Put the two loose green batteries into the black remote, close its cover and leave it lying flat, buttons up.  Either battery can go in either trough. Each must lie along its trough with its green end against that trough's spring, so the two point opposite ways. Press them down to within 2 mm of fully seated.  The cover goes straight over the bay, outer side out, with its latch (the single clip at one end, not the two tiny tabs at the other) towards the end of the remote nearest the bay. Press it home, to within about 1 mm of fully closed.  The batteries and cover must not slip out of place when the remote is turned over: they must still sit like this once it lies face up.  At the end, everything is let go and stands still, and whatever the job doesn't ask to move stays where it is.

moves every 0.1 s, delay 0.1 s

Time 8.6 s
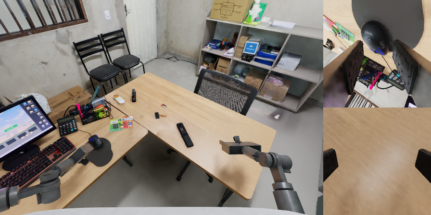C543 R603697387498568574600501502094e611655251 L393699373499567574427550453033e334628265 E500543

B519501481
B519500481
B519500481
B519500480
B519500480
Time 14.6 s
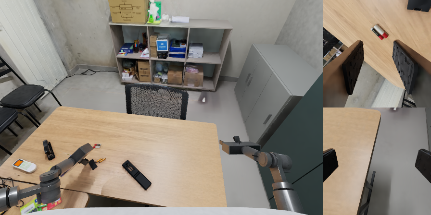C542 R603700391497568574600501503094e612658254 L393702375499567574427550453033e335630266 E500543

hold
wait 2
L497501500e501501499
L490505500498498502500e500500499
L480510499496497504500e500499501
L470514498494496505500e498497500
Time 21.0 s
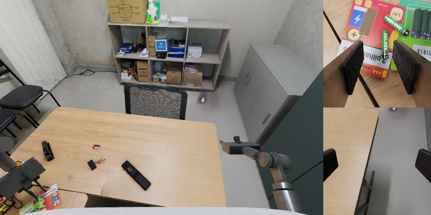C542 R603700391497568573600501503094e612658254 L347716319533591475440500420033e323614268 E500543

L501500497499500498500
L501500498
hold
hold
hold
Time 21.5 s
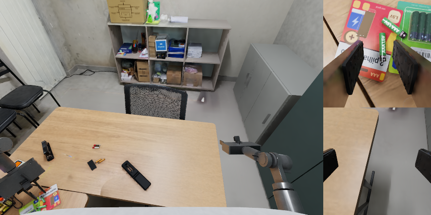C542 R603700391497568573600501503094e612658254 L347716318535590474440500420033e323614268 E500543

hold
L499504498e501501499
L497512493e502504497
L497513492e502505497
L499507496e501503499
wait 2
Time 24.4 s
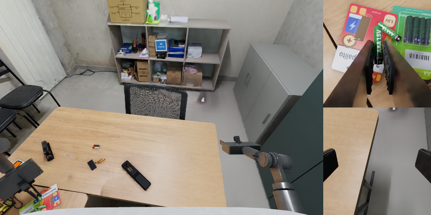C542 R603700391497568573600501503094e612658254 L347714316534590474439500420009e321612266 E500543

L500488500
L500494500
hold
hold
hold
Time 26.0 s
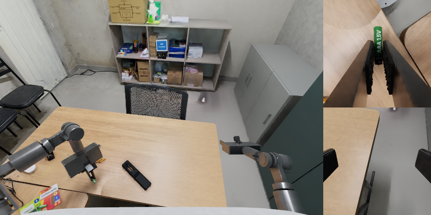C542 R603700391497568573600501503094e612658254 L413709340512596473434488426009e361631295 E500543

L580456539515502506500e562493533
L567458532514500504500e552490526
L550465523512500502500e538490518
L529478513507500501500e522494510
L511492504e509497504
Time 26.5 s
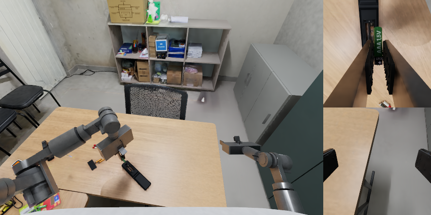C542 R603700391498568573600501503094e612658254 L449689356504600496434500425009e388628310 E500543

L502498501
hold
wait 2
L501517502e502506495
L500555506500499499500e507519483
L496583503e511528474
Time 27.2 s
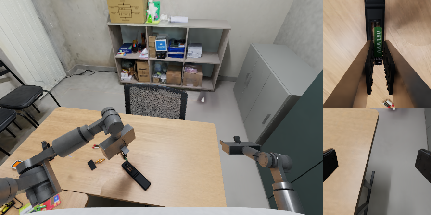C542 R603700391497568573600501503094e612658254 L450695359503600498434501425009e391629309 E500543

L493569497e509522478
L497529496e505509490
L500504499
hold
hold
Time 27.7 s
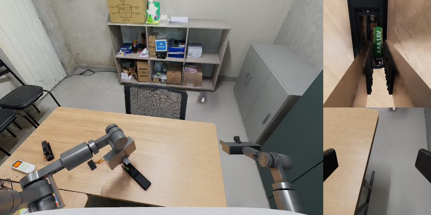C542 R603700391497568573600501503094e612658254 L448717358503600497435500424009e394636302 E500543

hold
L503500501
L504501501
L504501501
L503502500
L502503500e508503496
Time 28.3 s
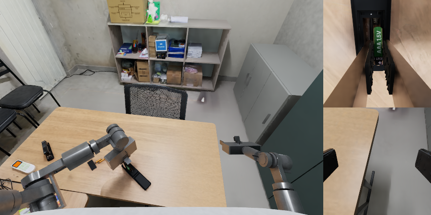C542 R603700391497568573600501503094e612658254 L449717358503600497435500424009e395636302 E500543

L502503499e508504496
L502503498
L501503499
L501503499
L501502499
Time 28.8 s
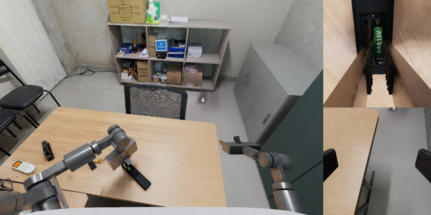C542 R603700391497568573600501503094e612658254 L450718358503600498435501424009e397638301 E500543

L501501499
L501501499
L502501498
L502500497500500501500
L502500497
hold
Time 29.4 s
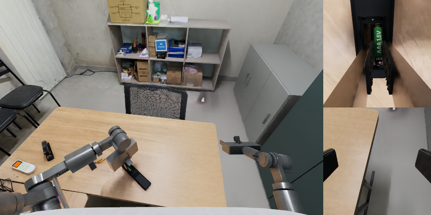C542 R603700391497568573600501503094e612658254 L451719357503600498435500424009e397638300 E500543

hold
hold
hold
L500500500500500500505
L500500500500500500505
hold
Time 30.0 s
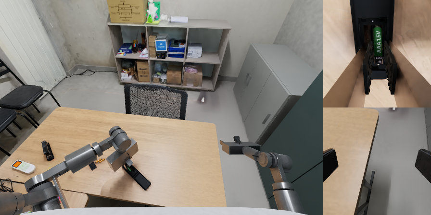C542 R603700391497568573600501503094e612658254 L451719357503600498435500424012e398638300 E500543

hold
L500497500501500502500
L500494500502500503500
L496495503504500504500
L491497506505500505500e505505494
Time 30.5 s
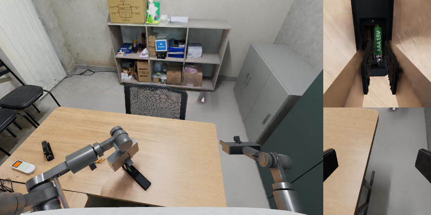C542 R603700391497568573600501503094e612658254 L451718357499600500435500424013e398638300 E500543

L495499504502500503486e507505494
L502500501500500500486
L503500500
hold
L500502500
L500505500
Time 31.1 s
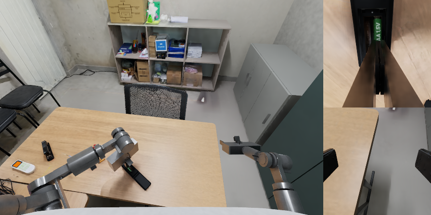C542 R603700391497568573600501503094e612658254 L449717359496600503435500424000e400640298 E500543

L500506500
L500506501
L501506500e505503495
L500506500e505504495
L500504499
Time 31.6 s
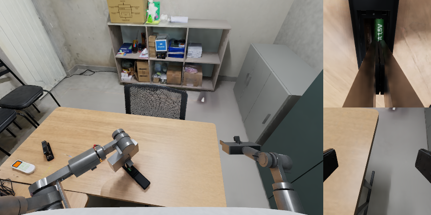C542 R603700391497568573600501503094e612658254 L450720359496600503435500424000e401640298 E500543

hold
L499495500
L497489500
L498487501500500500532
L499487500500500500532
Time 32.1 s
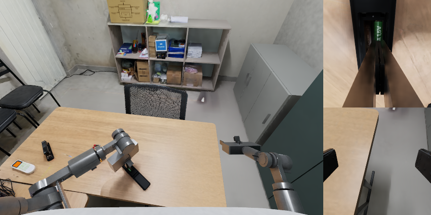C542 R603700391497568573600501503094e612658254 L450718358496600503434500424008e401641297 E500543

L500490500500500500516
L500490500
L500487500
L500486501
L500487501
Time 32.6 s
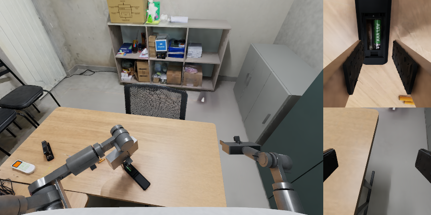C542 R603700391497568573600501503094e612658254 L450712358496600503434500424032e401640298 E500543

L500493500
hold
hold
hold
L498500500e500500500
L494502498498498499500e498502497
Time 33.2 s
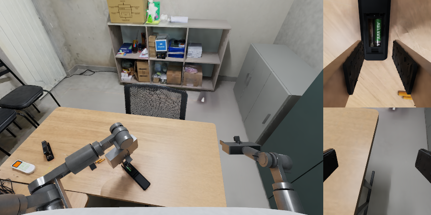C542 R603700391497568573600501503094e612658254 L450709359496600503435500424032e400639299 E500543

L488503496496495497500e495504494
L482504494495493496500e491506491
L475506492495492495500e488508487
L470507490494490494500e487510484
L465508487493489493500e486511482
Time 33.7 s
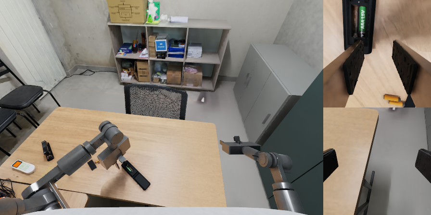C542 R603700391497568573600501503094e612658254 L440711356504600496444498417032e396642294 E500543

L461508485493488492500e485511479
L456508483493486492500e484511477
L452507481494485492500e483511475
L449506479494485492500e483511473
L446506476495484492500e484510472
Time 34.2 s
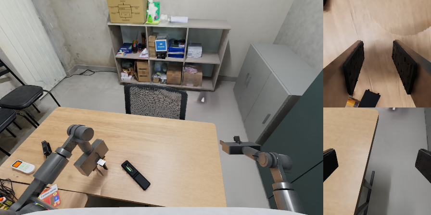C542 R603700391497568573600501503094e612658254 L416715347521597486466494406032e388648282 E500543

L444504474497484492500e484510470
L443502472498484493500e485508469
L444501470499484493500e486507470
L445499468500485494500e487506470
L446497468501485496500e489505472
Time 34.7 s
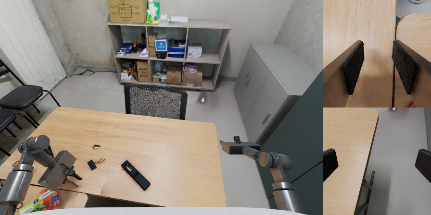C542 R603700391497568573600501503094e612658254 L386716332538592492495493400032e380653266 E500543

L449495468502486497500e490504473
L453494468502487498500e491503475
L457494470502488499500e492502478
L463493472503490499500e494501481
L469493475503492500500e495501484
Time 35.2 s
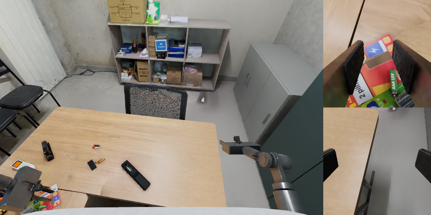C542 R603700391497568573600501503094e612658254 L360713315543590506519497402032e375654253 E500543

L476494480502494500500e495500487
L483496486501495500500e496500491
L490497492e498500495
L497499497e500500499
hold
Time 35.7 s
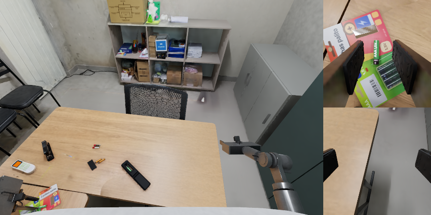C542 R603700391497568573600501503094e612658254 L350711307542590512528500404032e373654248 E500543

hold
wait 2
L499509501500501500500e499500498
L498528503501503500500e497500496
L498531502e497500496
L499515499e498500498
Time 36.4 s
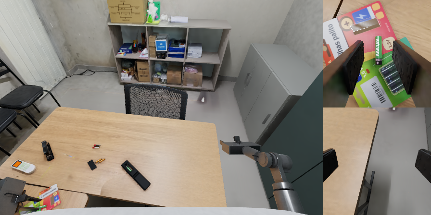C542 R603700391497568573600501503094e612658254 L350718308542590512525500403032e373654247 E500543

L500503499
hold
hold
hold
L500502500500501500486
L499505500500501500486
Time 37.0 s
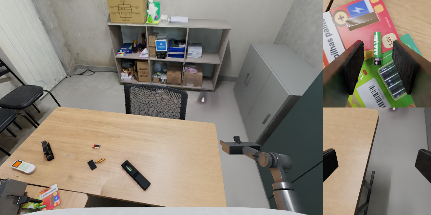C542 R603700391497568573600501503094e612658254 L350720307542590511525500403027e373654246 E500543

L500506500
L501506499
L500505499
L500505500
L501503500499500500488
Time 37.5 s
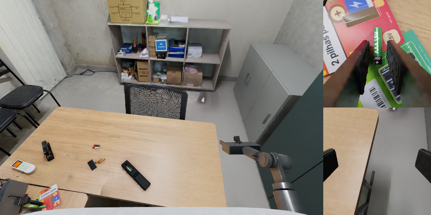C542 R603700391497568573600501503094e612658254 L349723307542590511524501403019e372654246 E500543

L500500500499500500488
hold
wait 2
L500494500
L500488500
L500486501
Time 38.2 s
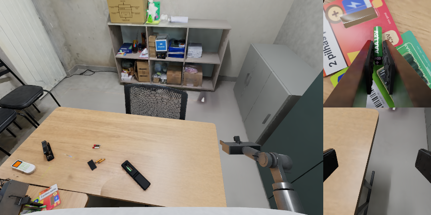C542 R603700391497568573600501503094e612658254 L350722307542590510524499403009e372654246 E500543

L499488501
L500488501
L500487500
L500487500
L500490500
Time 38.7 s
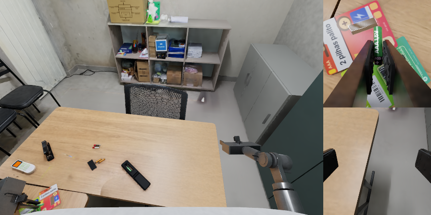C542 R603700391497568573600501503094e612658254 L350715307542590510524499403009e373654248 E500543

L500496500491479498500
L499499500481459495500
L501499501479456494500
L501499502479455495500
L501500502479455495500
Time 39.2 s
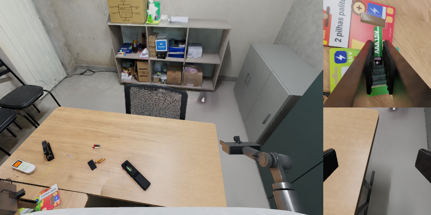C542 R603700391497568573600501503094e612658254 L349713307542590510573473437009e378654257 E500543

L501499502479456495500
L501499502479456495500
L501499502479455495500
L501499501479455495500
L501499502480455495500
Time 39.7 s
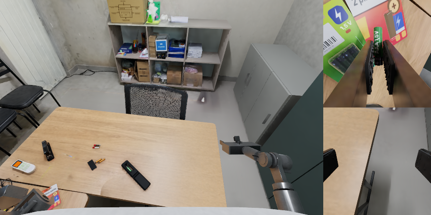C542 R603700391497568573600501503094e612658254 L349713307542590510585457530009e387651272 E500543

L500499502489476497500
L501499501498497499500
hold
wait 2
L500500502e500500500
L501500505e501500500
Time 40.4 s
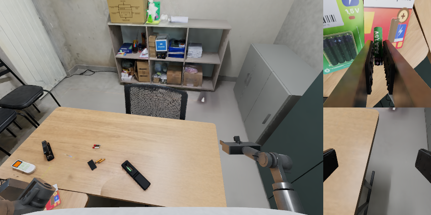C542 R603700391497568573600501503094e612658254 L349713307542590510570460560009e390648279 E500543

L502500508498500501500e501500501
L504500513496500502500e502500501
L506500517496500503500e502500501
L508500521495500503500e503500502
L511500524495500503500e503499503
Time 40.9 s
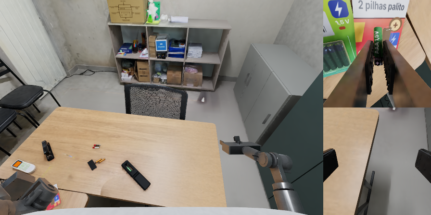C542 R603700391497568573600501503094e612658254 L351713314539592505571467563009e390648279 E500543

L515499527495500504500e504499503
L519499530494500505500e505500503
L523499532495500506500e505499504
L528499534496500506500e507499505
L533500534496500506500e506499506
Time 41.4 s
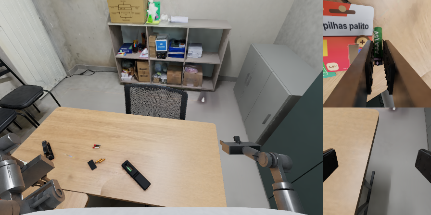C542 R603700391497568573600501503094e612658254 L361713330530595496572480567009e392647281 E500543

L537499534496499507500e507498506
L541499533497499507500e508498507
L546499531498500507500e509498507
L550499528499499507500e509498507
L553498525500499507500e510498507
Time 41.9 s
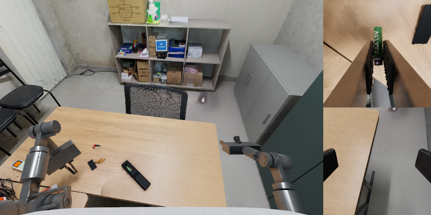C542 R603700391497568573600501503094e612658254 L383712349518598491571493570009e396647285 E500543

L555499521500499507500e511497508
L557499518501499506500e511497508
L558498514502500505500e512497507
L557499509502499505500e512497506
L556499506503499505500e512497506
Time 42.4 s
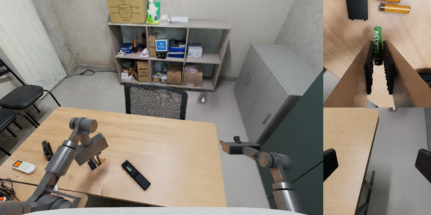C542 R603700391497568573600501503094e612658254 L413712359506600493569501572009e402645289 E500543

L553499502503499504500e512497505
L550499499503499503500e512497505
L546499497503500503500e511498504
L541499495503500502500e510498503
L535500495503499502500e509498502
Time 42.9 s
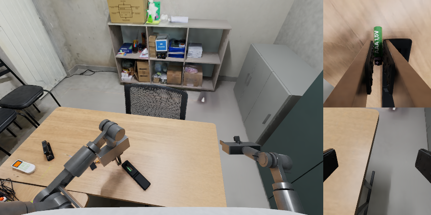C542 R603700391497568573600501503094e612658254 L440711359499600499567501574009e408644291 E500543

L530500494503499501500e508498502
L524499495e506499501
L516500496501500501500e505498502
L509500498e503499501
L503500499e501500500
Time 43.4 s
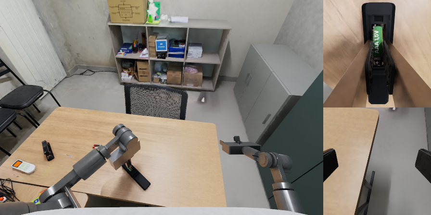C542 R603700391497568573600501503094e612658254 L454712357498600502566500575009e411643292 E500543

hold
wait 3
L501504501e497499502
L502512502e490497506
L502513501e489496507
L499506501e494499503
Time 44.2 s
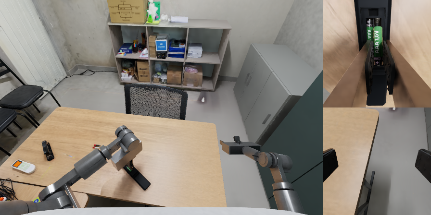C542 R603700391497568573600501503094e612658254 L456715357498600502566500575009e411643294 E500543

hold
hold
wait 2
L499502500
L499504500
L500504500
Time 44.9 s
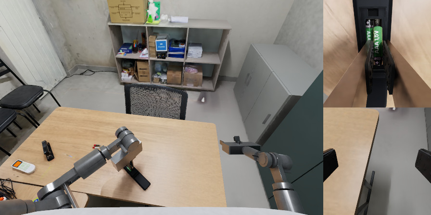C542 R603700391497568573600501503094e612658254 L455716357498600502566499575009e409642295 E500543

L499504500
L499502500e493498504
L500502500e492497505
L499503501
L499503501
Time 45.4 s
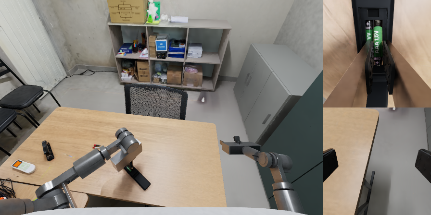C542 R603700391497568573600501503094e612658254 L455718357498600502566499575009e407642295 E500543

L499503500501501500500
L499502500
L499502501
L499502501e496496506
L498501501e495495506
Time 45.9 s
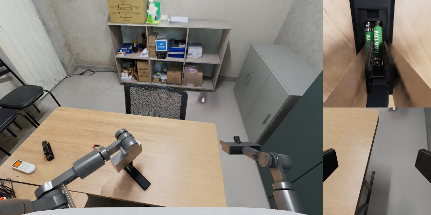C542 R603700391497568573600501503094e612658254 L455719357498600503567499574009e407642295 E500543

L497500503
L497500503
L498500502
L500500500
L500500500
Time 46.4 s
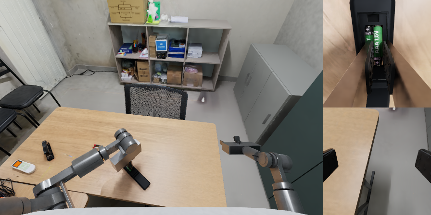C542 R603700391497568573600501503094e612658254 L454719358498600503567499574009e405641297 E500543

hold
hold
L499499499499500500505
L499499499499500500505
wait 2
L500497500
